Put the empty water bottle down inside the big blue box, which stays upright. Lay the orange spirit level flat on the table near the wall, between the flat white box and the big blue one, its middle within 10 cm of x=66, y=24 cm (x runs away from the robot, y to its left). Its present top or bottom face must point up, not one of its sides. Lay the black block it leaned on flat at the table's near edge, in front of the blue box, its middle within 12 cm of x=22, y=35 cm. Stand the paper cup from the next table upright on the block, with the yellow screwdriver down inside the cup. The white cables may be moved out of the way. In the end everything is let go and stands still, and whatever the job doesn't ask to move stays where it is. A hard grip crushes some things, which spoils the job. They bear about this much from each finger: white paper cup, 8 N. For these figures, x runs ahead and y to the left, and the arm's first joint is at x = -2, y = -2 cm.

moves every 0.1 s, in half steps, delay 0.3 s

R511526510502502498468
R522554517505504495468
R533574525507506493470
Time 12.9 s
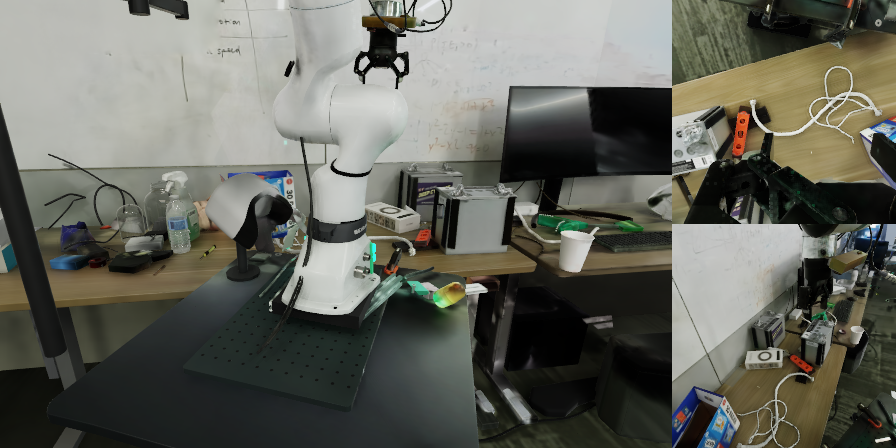C519 R529504532496600495401496511088e497431421

R541588528509508491481
R547590529510510489491
R549590529510510489500
R547588527510510487500
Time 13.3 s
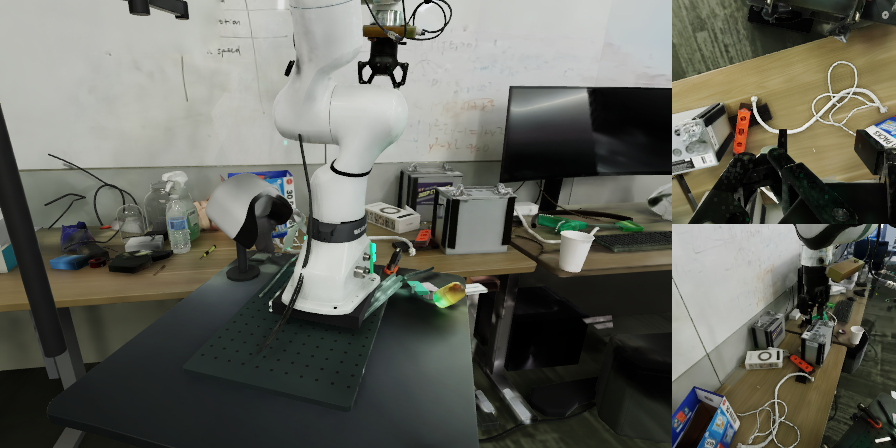C519 R531511534497600497401497511061e497431422

R547588529510510487500
R547586529510510487500
R547586529510510489500
R547586529512510489500
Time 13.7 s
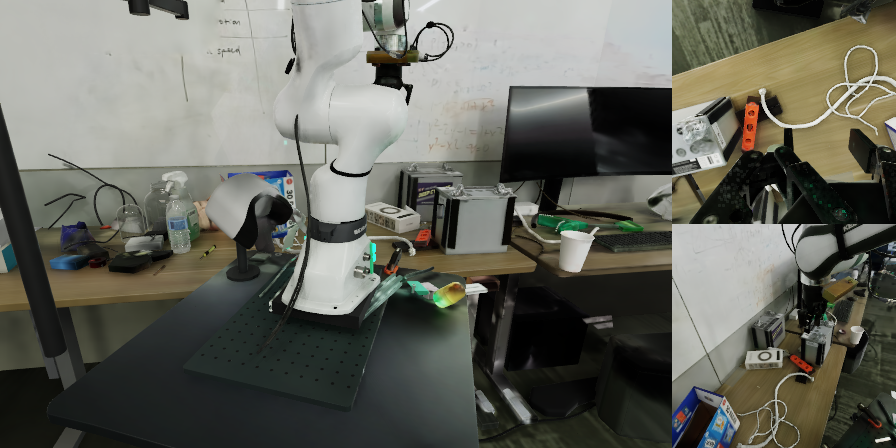C519 R536524539501600502401501515056e498431426

R549586529512510489500
R549588529510510487500
R549588529510510487500
R546588531510510489500
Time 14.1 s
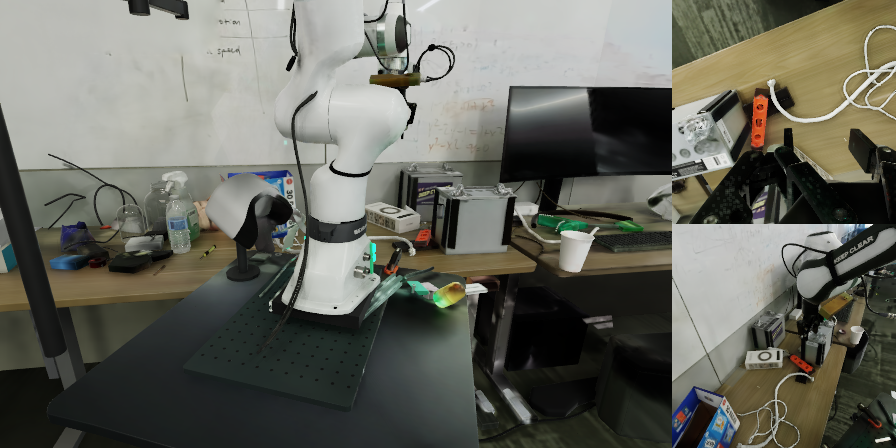C519 R542537543505600507402504519056e500430433

R546588531510510489500
R546588531510510489500
R546588531510510489500
R545590528512508489500
